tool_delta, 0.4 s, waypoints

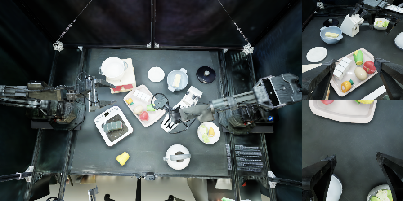R 93 856 165, -16 98 13, 65 1 76, 61. L -164 737 254, 94 32 10, 11 0 -99, 61. Camera 972, 0 96 29, 100 0 0

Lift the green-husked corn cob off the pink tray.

R570518510515507447500
